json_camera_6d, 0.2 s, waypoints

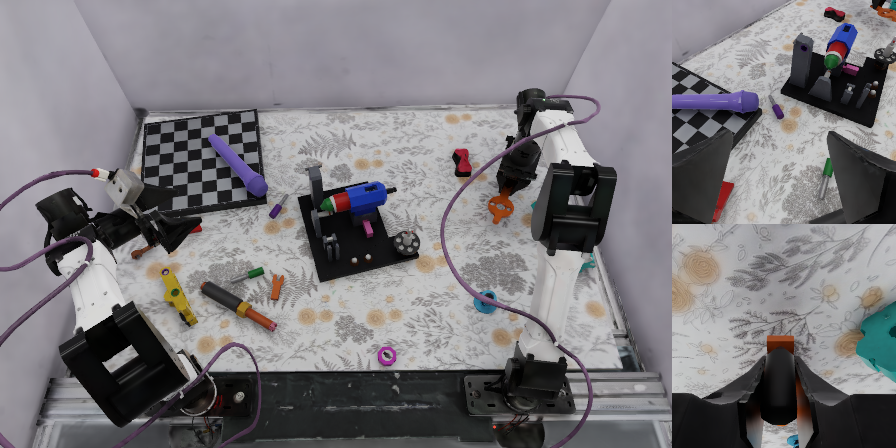R 401 -86 1099, 10 37 93, 91 33 -23, 19. L -286 -34 875, 75 -53 40, 66 63 -41, 80. Camera 963, -2 -51 -86
{"right": {"position": [0.401, -0.086, 1.099], "rotation": [0.393, -0.868, 0.303, 0.914, 0.334, -0.229], "gripper": 0.019}, "left": {"position": [-0.286, -0.034, 0.875], "rotation": [0.039, -0.572, -0.820, 0.661, 0.630, -0.408], "gripper": 0.080}}

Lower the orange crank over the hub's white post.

{"right": {"position": [0.400, -0.095, 1.079], "rotation": [0.393, -0.872, 0.292, 0.914, 0.337, -0.225], "gripper": 0.007}, "left": {"position": [-0.285, -0.034, 0.874], "rotation": [0.037, -0.571, -0.820, 0.659, 0.631, -0.409], "gripper": 0.080}}
